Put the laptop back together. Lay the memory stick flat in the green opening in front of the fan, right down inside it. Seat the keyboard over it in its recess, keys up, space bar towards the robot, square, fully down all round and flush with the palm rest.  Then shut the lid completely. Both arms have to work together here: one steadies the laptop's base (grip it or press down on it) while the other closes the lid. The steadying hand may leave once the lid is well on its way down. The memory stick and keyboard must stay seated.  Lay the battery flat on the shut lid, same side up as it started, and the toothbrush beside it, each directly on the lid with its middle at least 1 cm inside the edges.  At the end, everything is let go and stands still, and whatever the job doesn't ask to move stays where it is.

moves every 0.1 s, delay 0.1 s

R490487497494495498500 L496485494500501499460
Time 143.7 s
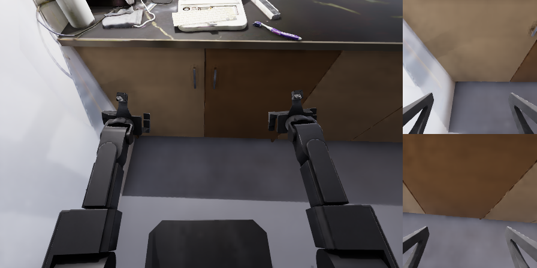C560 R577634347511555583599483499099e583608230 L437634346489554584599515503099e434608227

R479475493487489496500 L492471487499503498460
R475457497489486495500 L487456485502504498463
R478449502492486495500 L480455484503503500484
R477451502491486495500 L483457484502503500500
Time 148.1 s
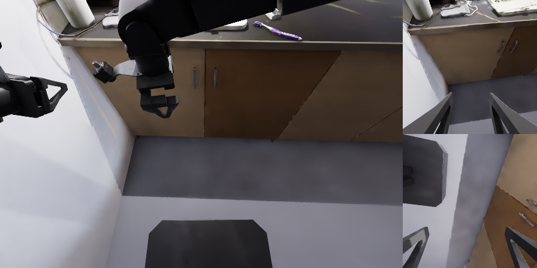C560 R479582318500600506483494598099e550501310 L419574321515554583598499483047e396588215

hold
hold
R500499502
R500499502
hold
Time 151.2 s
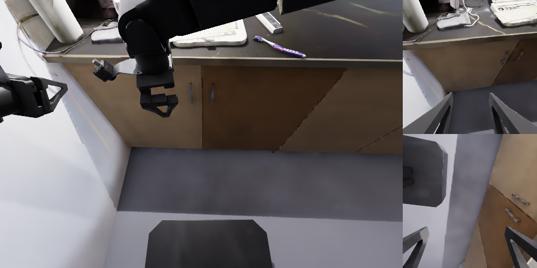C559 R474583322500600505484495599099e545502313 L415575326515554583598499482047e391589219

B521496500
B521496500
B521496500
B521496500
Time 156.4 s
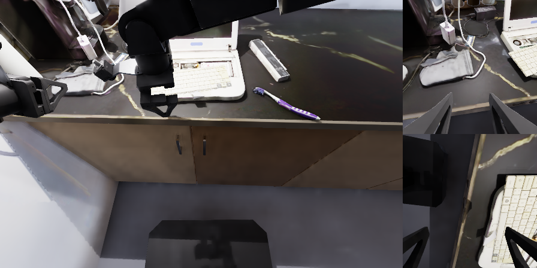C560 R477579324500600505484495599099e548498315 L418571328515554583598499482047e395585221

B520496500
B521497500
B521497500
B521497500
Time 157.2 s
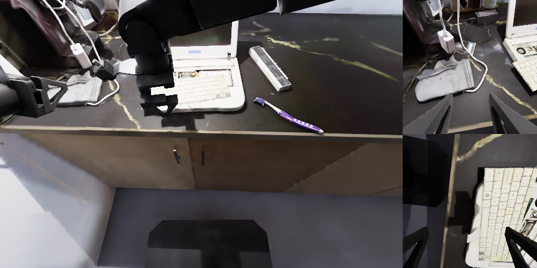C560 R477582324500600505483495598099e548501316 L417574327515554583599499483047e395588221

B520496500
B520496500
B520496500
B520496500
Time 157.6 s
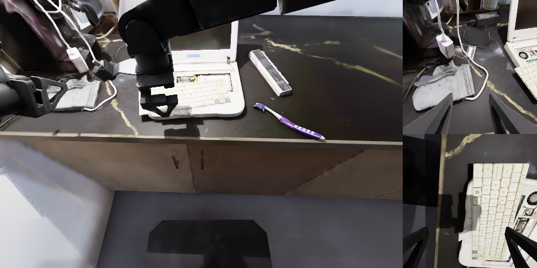C559 R479580323500600505484495599099e550498314 L420572327516554583598499482047e397585220

B520496500
B521496500
B521496500
B521496500
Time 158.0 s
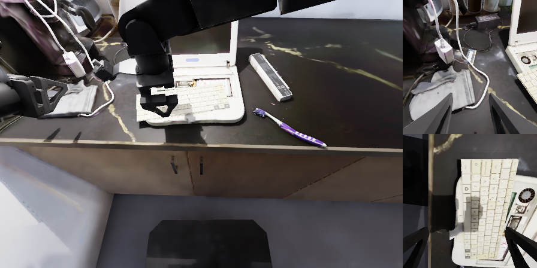C560 R478581323500600505483495598099e548500314 L418573326515554583599499483047e395587219

B520496500
B520496500
B520496500
B520496500
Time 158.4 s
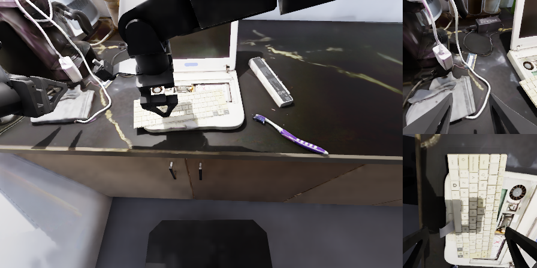C559 R477577319500600505484495599099e548495310 L418569323516554583598499482047e394582217

B515497500
B510498500
B506499500
hold
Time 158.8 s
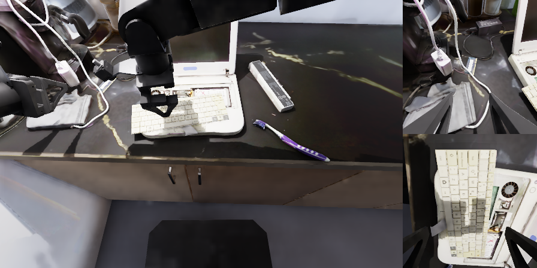C561 R480582318500600505483495598099e551501310 L421574321515554583599499483047e398588214

hold
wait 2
R501510500499499500500
R501518500
R502522500498500499500
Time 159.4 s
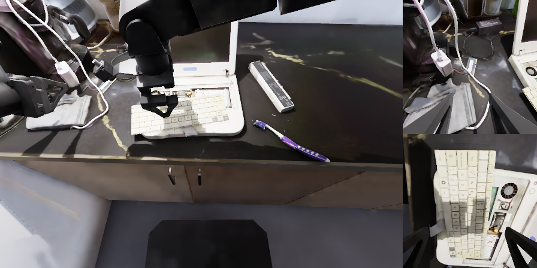C561 R480583318499600505482495598099e551501310 L421574321515554583599499483047e398588214

R501523497
R501521496
R501517497
R501515497
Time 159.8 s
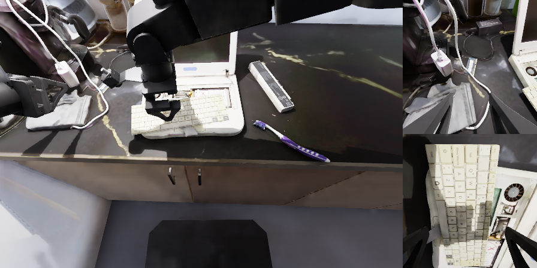C561 R480588319500600504482496598099e550504310 L421574321515554583599499483047e398588214

R500515497
R500516496498500499500
R500516496
R500513496
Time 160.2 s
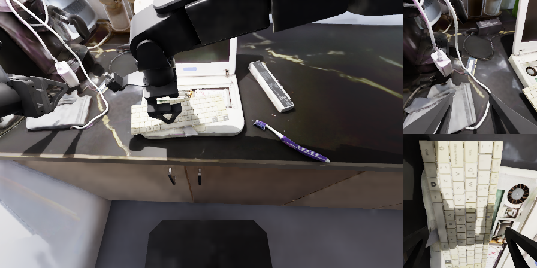C561 R481591319500600504483496598099e550506310 L421574321515554583599499483047e398588214

R500510496
R500507497e502511502
R500507497e502511502
R499505496
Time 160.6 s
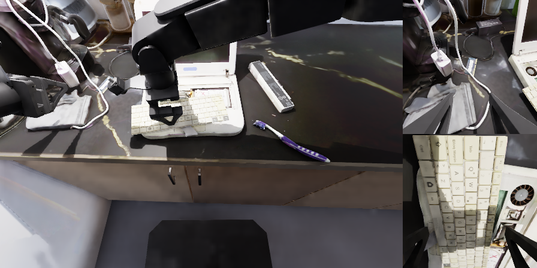C561 R481593319501600504482497598099e549508311 L421574321515554583599499483047e398588214

hold
hold
hold
hold
hold
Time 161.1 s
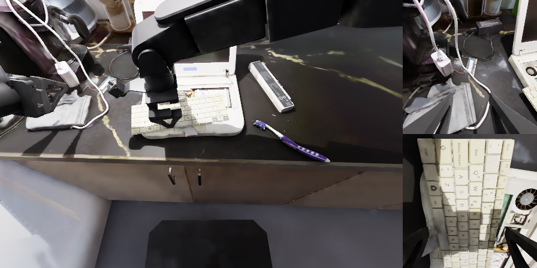C561 R480594318501600503482497598099e549510311 L421574321515554583599499483047e398588214

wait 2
R501504500
R501506500
R501508500
R501508501500501500500
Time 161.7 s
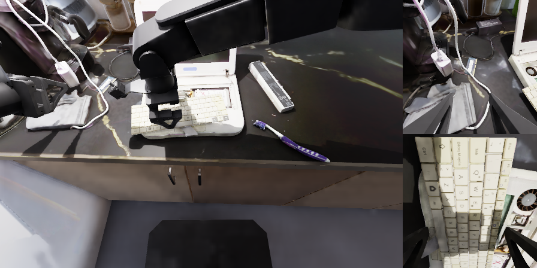C561 R481595318501600503482497598099e549511311 L421574321515554583599499483047e398588214

R501508501
R501506500
R501503500
hold
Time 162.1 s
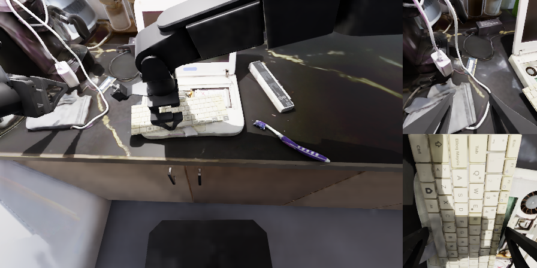C561 R481597318501600502482498598099e549512311 L421574321515554583599499483047e398588214

hold
R500503500
R500505500
R500504500
R499503499
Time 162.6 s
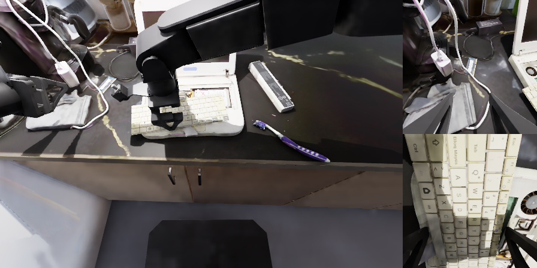C561 R481598318501600503483498598099e549512311 L421574321515554583599499483047e398588214

hold
hold
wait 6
R500501499500500500460
R500501499500500500460
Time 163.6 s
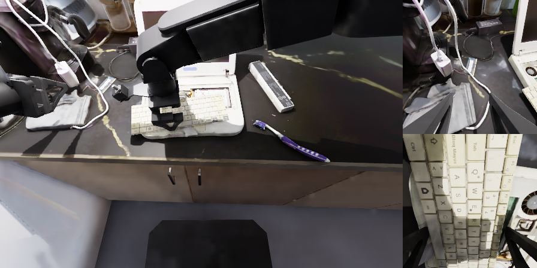C561 R481598318501600502483498598095e549513311 L421574321515554583599499483047e398588214

R501499499501500500460
R501499499501500500460
R501500500500500500460
hold
